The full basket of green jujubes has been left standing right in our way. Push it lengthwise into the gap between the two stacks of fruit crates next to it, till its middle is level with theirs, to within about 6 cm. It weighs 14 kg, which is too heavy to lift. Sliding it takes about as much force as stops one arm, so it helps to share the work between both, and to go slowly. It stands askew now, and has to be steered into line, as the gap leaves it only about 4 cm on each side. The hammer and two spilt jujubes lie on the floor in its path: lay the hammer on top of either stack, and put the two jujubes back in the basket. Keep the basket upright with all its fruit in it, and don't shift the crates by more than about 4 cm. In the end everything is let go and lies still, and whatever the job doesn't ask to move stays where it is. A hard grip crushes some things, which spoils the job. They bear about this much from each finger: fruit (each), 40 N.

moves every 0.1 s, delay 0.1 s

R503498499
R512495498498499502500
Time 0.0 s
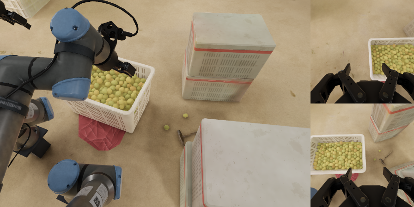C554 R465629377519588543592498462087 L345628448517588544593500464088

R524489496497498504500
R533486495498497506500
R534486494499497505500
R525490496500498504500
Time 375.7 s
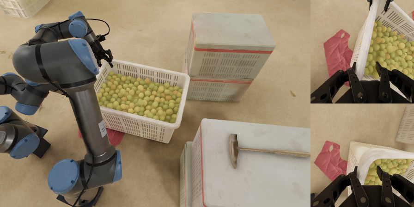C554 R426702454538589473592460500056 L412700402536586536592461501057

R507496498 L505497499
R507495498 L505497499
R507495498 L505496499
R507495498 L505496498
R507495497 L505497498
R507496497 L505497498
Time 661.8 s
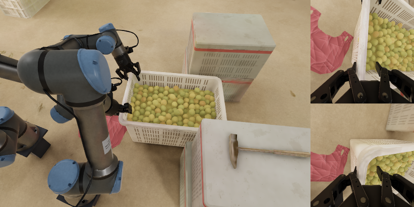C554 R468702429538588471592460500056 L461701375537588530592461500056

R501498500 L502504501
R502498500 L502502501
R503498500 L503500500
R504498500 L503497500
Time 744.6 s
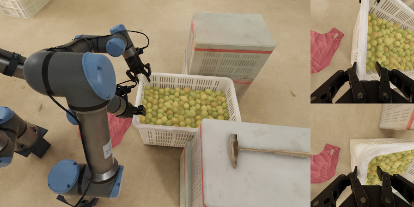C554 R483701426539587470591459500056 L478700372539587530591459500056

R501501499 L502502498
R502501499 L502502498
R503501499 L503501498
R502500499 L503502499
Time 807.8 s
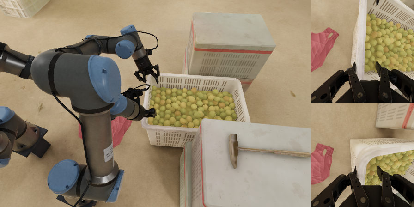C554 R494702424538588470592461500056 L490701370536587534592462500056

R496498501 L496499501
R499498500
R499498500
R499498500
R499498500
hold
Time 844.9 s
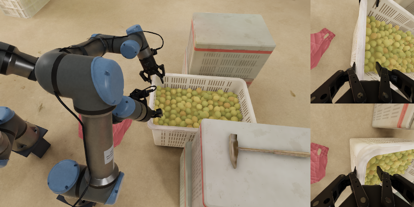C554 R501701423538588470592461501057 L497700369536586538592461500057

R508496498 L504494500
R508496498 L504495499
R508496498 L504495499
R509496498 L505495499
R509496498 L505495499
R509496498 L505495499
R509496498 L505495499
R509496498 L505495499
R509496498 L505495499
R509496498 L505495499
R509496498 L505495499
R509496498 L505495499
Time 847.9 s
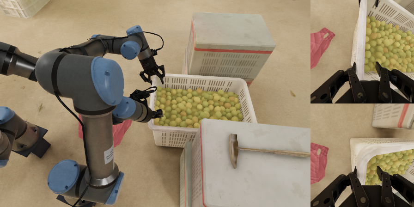C554 R501702423538588470592461500056 L498700369536586538592461500056

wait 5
R501500500 L500501501501500499500
R501501500501500498500 L500503502501500497500
R502501500 L500504502
R502501500 L500506501
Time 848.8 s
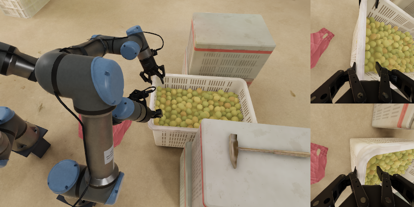C554 R502702423539587470592460500056 L497700369538584538591459500056

R502500501 L501504500
R503499501 L501502500
R503499500 L502500500
R504498500 L503499500
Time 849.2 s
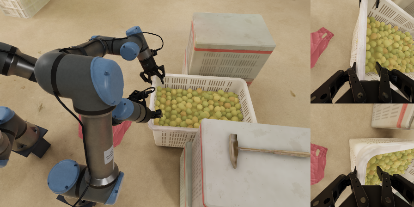C554 R502702423539587471591459500056 L498701369538584538591459500056

R505498500 L503498500
R505498500 L502499499
R506497500 L503498499
R507497500 L504497499
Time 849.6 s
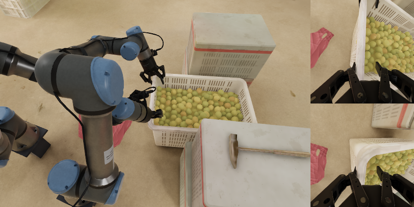C554 R502702423539588471592460500056 L498701369537584538591459500056

R507496500 L504497499
R507496500 L504496499
R507495500 L504495499
R508495500 L504495499
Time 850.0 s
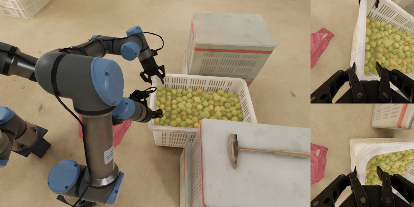C554 R502702423538588471592460500057 L498701369537585538592460500057

R508495500 L505495499
R508494500 L505494499
R508494500 L505494499
R508494500 L505494499
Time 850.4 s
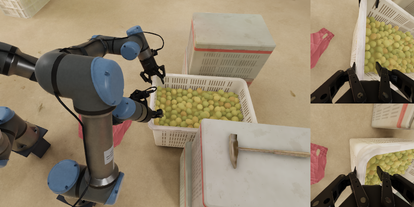C554 R502701423538588471592460500057 L498701370537585539592460500057

R508494500 L505494499
R508494500 L505494499
R508494500 L505494499
R508494500 L505493499
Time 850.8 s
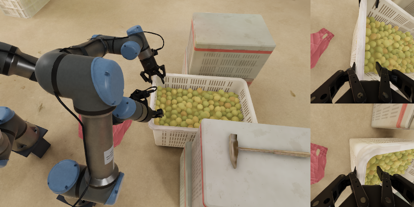C554 R502701423538588471592460500057 L498700370536585539592460500057

R508494499 L505494499
R508494499 L505494498
R508495499 L505494498
R509495499 L505494498
R508495499 L505495499
R509495499 L506495499
R509496499 L506495498
R509496499 L506495498
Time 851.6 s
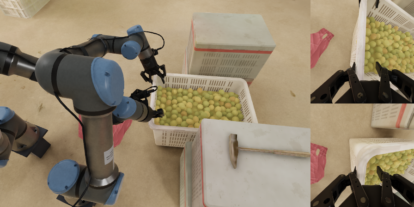C554 R503701423538588471592460501057 L499700370536585539592460500057

R500500500500500500500 L500500500500500500500
R500500500 L500500500500500500500
L496497502
R495500502 L498496502
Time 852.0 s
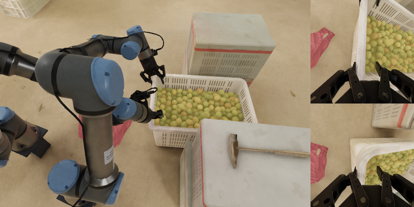C554 R502701423538588470592461501056 L498701369536585538592461500056

R496500502 L497498501
R496500501
hold
hold
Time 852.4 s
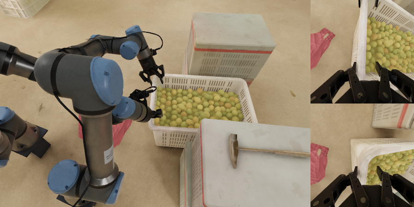C554 R501701423538588471592460500056 L497700369536585538592461500056

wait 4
R502501500 L501502499501500499500
R504501499500501499500 L501503499501500498500
R506501499 L501505498
R506502499 L500506498
R505502499 L501505498
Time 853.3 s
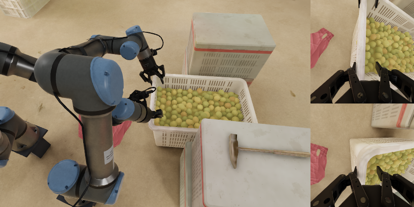C554 R502701423539587470591460500056 L498701369537584539591459500056

R504501500 L501502500
R504500500 L502500500
R505500500 L502499500
R505499500 L502499500
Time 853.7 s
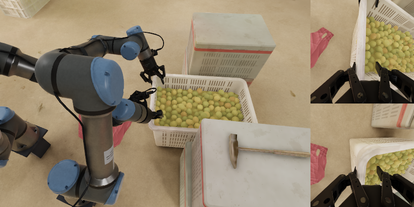C554 R502701423538588470592460500056 L498701369537584539591460500056

R506499500 L502499500
R507498500 L503498500
R508498500 L503497500
R508497500 L504496499
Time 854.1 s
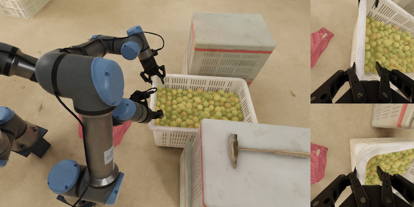C554 R502701423538588470592460500057 L498701369537585539592460500057

R508497500 L504496499
R508497500 L504496499
R508496500 L504495500
R509496500 L504495499
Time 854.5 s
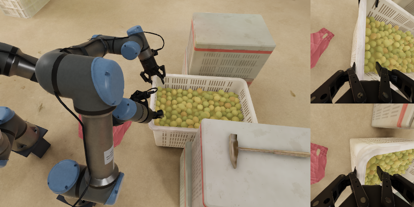C554 R502701423538588470592461500057 L499701369536585539592461500057

R509495499 L505494499
R509495499 L505494499
R509495499 L505494499
R509495499 L505493499
R509495500 L505493499
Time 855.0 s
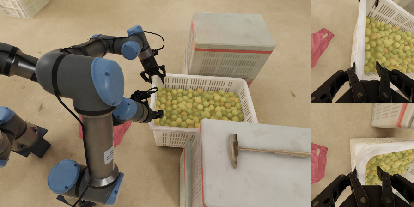C554 R502701423538588470592461500057 L499701369536585539592461500057

R510494500 L505493499
R509494499 L505493499
R509495499 L505493499
R509496499 L505495499
R509496499 L505495499
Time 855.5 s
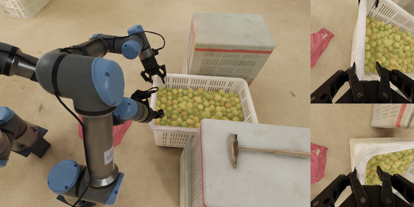C554 R503701423538588470592461500057 L499700369536585539592461500057

R509496499 L505495499
R509496499 L505495499
R509496499 L505495499
R509496499 L505495499
R509496499 L505495499
R510496499 L506495499
R510496499 L506495499
R510496499 L506495499
R500500500500500500500 L500500500500500500500
R500500500 L500500500500500500500
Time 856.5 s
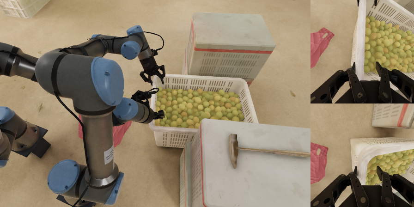C554 R502701423537588470592461500056 L499701368535585538593462500057

L501496501
R498501500 L495502500
L493501500
L493501500
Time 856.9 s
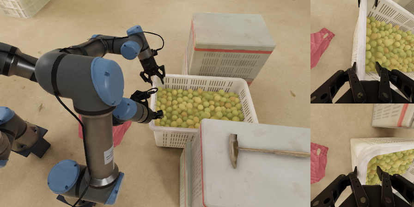C554 R502701422537588470592461500056 L498701368535585538592462500056

L496500501
hold
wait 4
R501500500 L501501500500500499500
R502501499500500498500 L503502500501499497500
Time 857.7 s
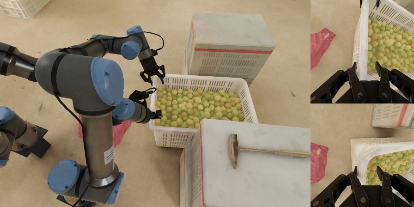C554 R502701423537588470592461500056 L497701368535585538592462500056

R502501499 L503503499
R501501499 L503504499
R501501499 L503504498
R502501499 L504503499
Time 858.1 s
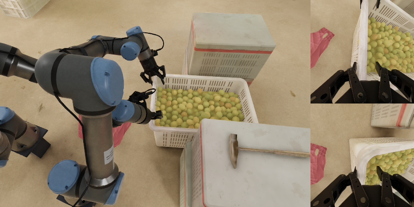C554 R502702422539587470591459500056 L498701368537584540591460500056

R502500499 L504501499
R502499499 L503499499
R503499499 L502498499
R504498499 L502498499
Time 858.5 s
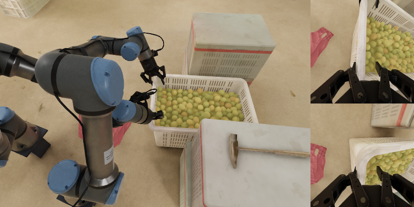C554 R503702422539587470591459500056 L499701368537584540591460500056

R504498499 L502498499
R505497499 L503498499
R506497499 L503498499
R506497499 L503497499
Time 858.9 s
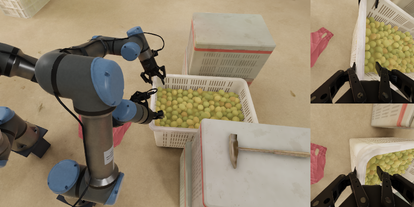C554 R503702422538587470592460500056 L499701368537584540592460500056

R507496499 L503497498
R507496499 L503496498
R507495499 L504496498
R507495499 L504495499
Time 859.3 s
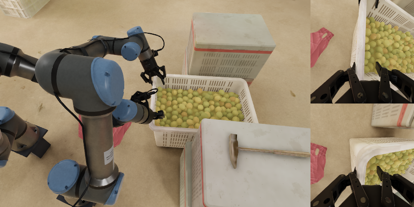C554 R503702422538587470592460500057 L499701368536584540592461500057

R508494499 L504495499
R508494499 L504495499
R508494499 L504494498
R508494499 L505494498
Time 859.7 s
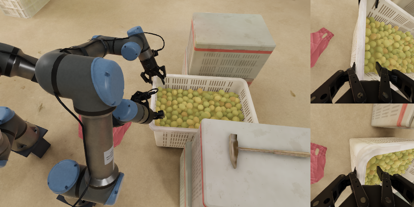C554 R503702422538587470592460500057 L499701368536585540592461500057

R508493499 L505493499
R508494499 L505493499
R509493499 L505493499
R508493500 L505493499
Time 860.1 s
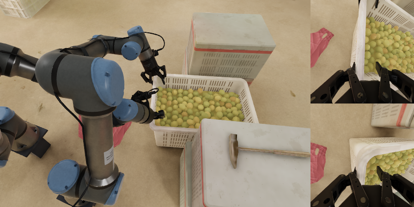C554 R503701422538587470592460500057 L500700368536585540592461500057

R509494499 L505493499
R508495499 L505494498
R508495499 L505495498
R508495499 L505495498
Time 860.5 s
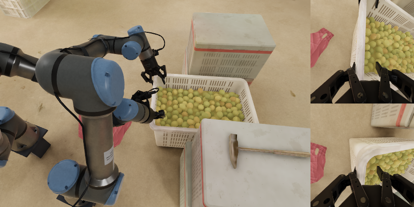C554 R503701422538587470592460501057 L500700368536585540592461500057

R508495499 L505495499
R508495499 L505495499
R509495499 L505495499
R509495499 L505495499
R509495499 L506495499
R509495499 L506495499
R509495499 L506495499
R500500500500500500500 L500500500500500500500
R500500500 L500500500
L501496501
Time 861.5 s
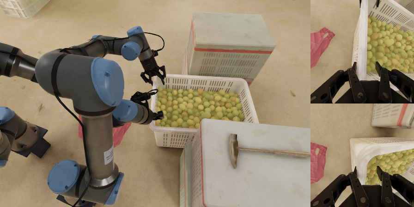C554 R503702422538587470592460501056 L498702368535585539593462500056

L499498501
L492499501
L495499500
L496499500
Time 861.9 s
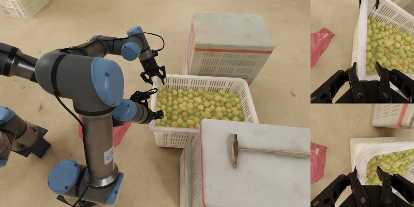C554 R503702422538587470592460501056 L498701368536585539592461500056

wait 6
L502501500
R501500500501501499500 L503502499500500499500
L504503499
R502500499 L503503499
